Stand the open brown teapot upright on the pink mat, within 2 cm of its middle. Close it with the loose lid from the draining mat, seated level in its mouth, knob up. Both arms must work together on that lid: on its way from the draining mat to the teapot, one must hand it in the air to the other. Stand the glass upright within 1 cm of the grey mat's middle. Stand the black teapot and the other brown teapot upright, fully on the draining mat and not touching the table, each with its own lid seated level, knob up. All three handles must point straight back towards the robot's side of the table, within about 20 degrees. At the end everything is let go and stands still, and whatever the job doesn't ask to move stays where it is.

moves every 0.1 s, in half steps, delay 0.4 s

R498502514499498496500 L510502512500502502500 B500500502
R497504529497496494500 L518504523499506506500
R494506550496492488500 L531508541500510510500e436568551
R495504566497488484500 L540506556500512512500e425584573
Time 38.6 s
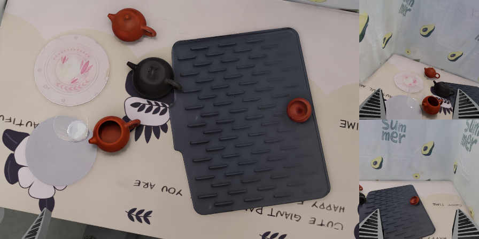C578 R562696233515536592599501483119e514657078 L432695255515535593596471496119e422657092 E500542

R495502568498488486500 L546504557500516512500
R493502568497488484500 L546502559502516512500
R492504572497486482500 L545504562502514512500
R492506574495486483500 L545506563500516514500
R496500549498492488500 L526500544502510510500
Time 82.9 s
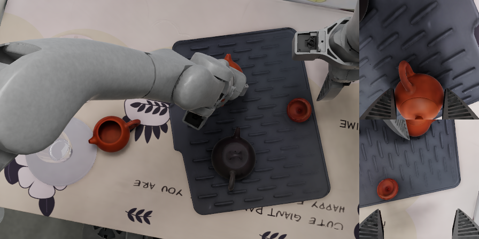C578 R575726326504599513503486599119e599620239 L528750329520592534414500550083e467602274 E500542

L498504500
hold
L498502498500500502525
L498502498500500502525
L498502498500500500515
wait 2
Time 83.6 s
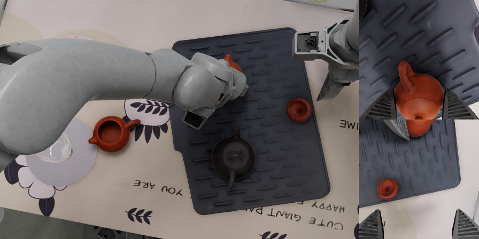C578 R575726326504599513503486599119e599620239 L528750329520592534414499551087e467602274 E500542

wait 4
L500490498
L497480496
L495454493
L492434489
L488424488
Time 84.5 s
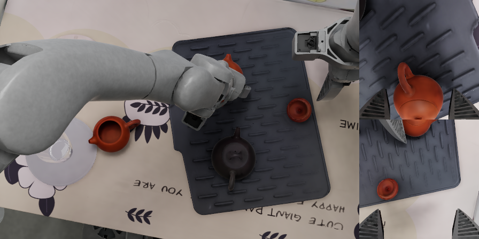C578 R575726326504599513503486599119e599620239 L527750329519592534414499551105e467601274 E500542

L481424487500498500500
L462442481496498503500
L445460476495498505500
L454478482494498503500e460472503
L450490481494498503500e459482508
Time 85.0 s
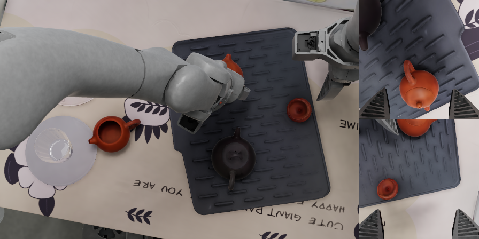C578 R575726326504599513503486599119e599620239 L525739325520592534414499551105e463591273 E500542

L440496474493500505500
L429498470491500506500
L432496474491500506500
L432496472493500505500
L432496472493500505500
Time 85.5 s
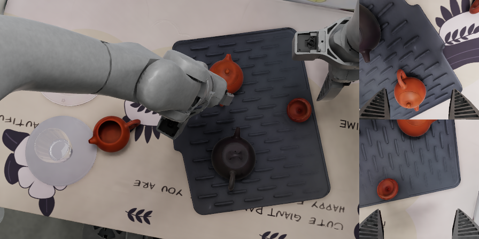C578 R575726326504599513503486599119e599620239 L514732319517594530414499551105e454582273 E500542

L460496483
L461496485494500501500e468492502
L445498476492502503500e460490501
L429498470491500506500
L462496483
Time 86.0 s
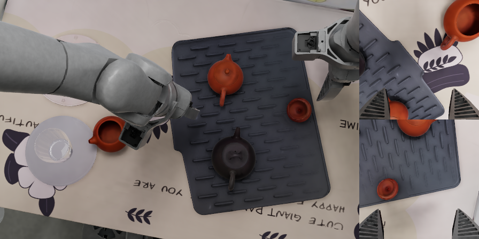C578 R575726326504599513503486599119e599620239 L497733311512597523414499551105e446577273 E500542

L462496483496500503500
L445498476494500503500
L433498470492500503500
L462496483
L469496485494500503500
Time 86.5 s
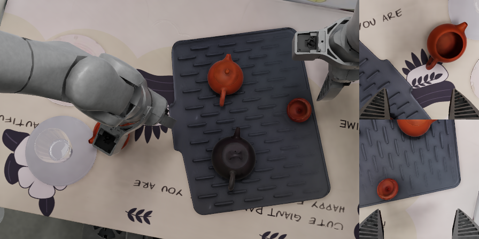C578 R575726326504599513503486599119e599620239 L485733306509598517414499551105e438575272 E500542

L463498485494500503500
L461498487496500503500e459502499
L471496487496500503500e458506502
L477498488
L482500489
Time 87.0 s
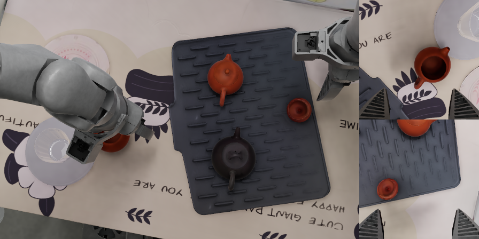C578 R575726326504599513503486599119e599620239 L473733300507599512414500551105e433573271 E500542

L482500491498500502500
L485498497
L485498497498500502500e476508500
L487498496e472510501
L489502494
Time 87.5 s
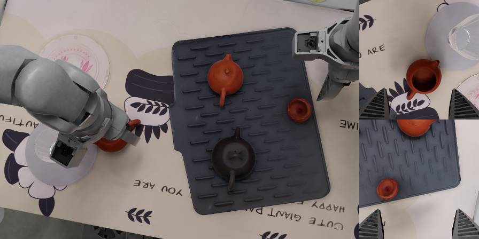C578 R575726326504599513503486599119e599620239 L467733297505599510414500552105e426574271 E500542

L487502496498500500500
L489500496
L496498501
L499498504e490504502
Le490504502
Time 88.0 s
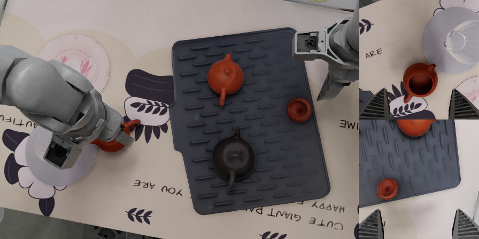C578 R575726326504599513503486599119e599620239 L464733296505600509414499552105e422575271 E500542

hold
hold
hold
hold
hold
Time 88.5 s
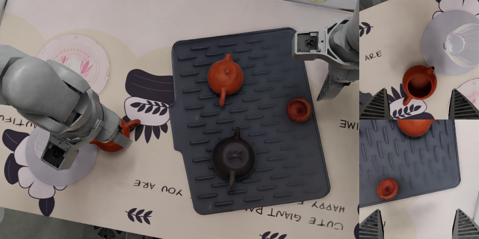C578 R575726326504599513503486599119e599620239 L463733295505600508414500552105e420575271 E500542

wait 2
L500510500
L502518502
L503538504
L505552503
L504558499e505552526
L506556499e502554524
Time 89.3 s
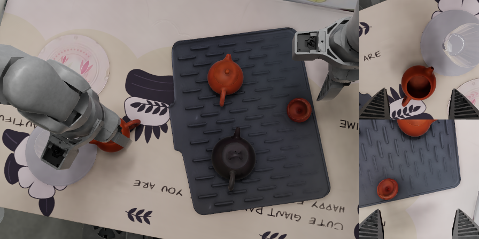C578 R575726326504599513503486599119e599620239 L463734296504600508414499552105e420577272 E500542

L502548500
L502540500
L502526500
L504516499
L504506499500500500495
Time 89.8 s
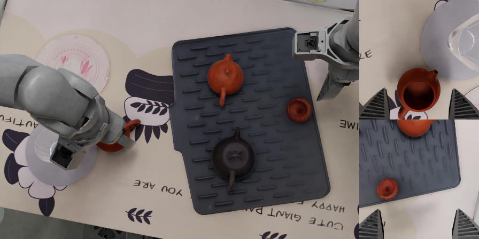C578 R575726326504599513503486599119e599620239 L464746297504600508414499552105e422585277 E500542

L504502501500500500495
L504500501500500500492
L502500500500500500492e492504501
L502500498500500500492e492504499
L497502496500500500492
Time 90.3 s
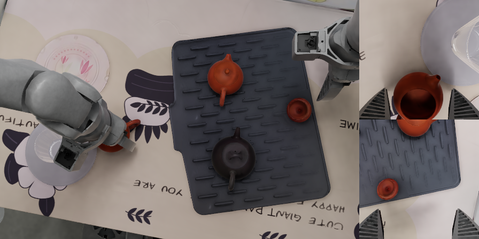C578 R575726326504599513503486599119e599620239 L464751297504600508414499552102e423590278 E500542

L500500498500500500492
L500500500500500500492
L500500500500500500492
L500500500500500500495
L500500500500500500495
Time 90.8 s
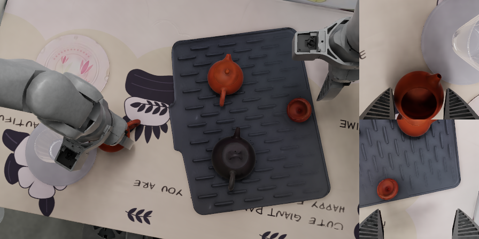C578 R575726326504599513503486599119e599620239 L464751297504600508414499552086e423590278 E500542

L502492500500500500506
L502486500
L500472502
L500460502
L502464502
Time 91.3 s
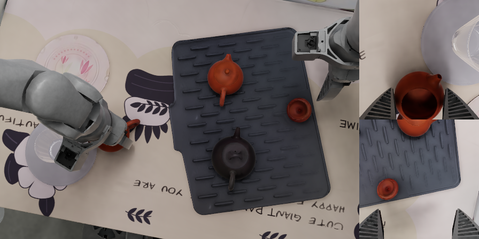C578 R575726326504599513503486599119e599620239 L464750297504600508414499552084e422590278 E500542

L502474502
L502486500
L502492500
hold
hold
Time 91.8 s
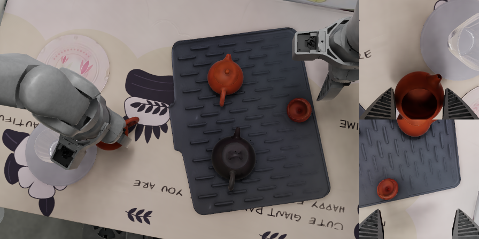C578 R575726326504599513503486599119e599620239 L464744297504600508415499552084e421586277 E500542

hold
L498498502498504500500
L497498505500510500500
L493496518502520500500
L488496523500528500500
L483496528500534500500
L481496530500538500500
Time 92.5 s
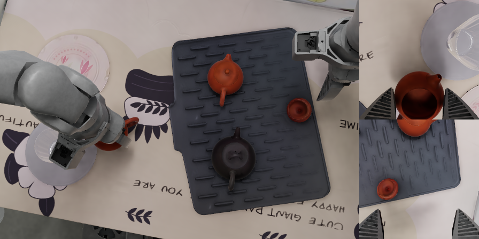C578 R575726326504599513503486599119e599620239 L464743297504600508416499554084e421585276 E500542

L479496530500538502500
L479494530500538502500e492502499
L479496528500540500500e488502500
L480498526500538500500
L478500524500538502500
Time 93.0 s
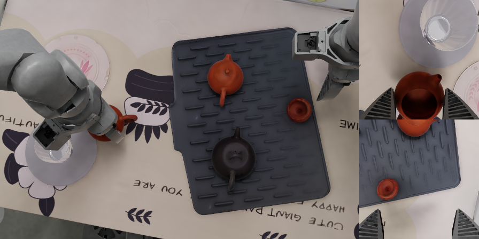C578 R575726326504599513503486599119e599620239 L461742302507600506434500575084e422583276 E500542

L481496530500538500500
L483496532500538500500
L484496533500538500500
L485496531500540500500e488508502
L485498531502540500500e482512501
